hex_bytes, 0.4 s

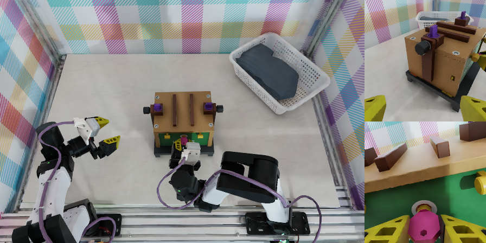R -4 847 407, -3 4 100, 98 20 2, 26. L -237 775 417, 78 20 60, 61 0 -79, 69. Camera 967, -1 87 50, 100 1 0

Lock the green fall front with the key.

7FB7FB7FB8127F67EA78580080080080080080041F
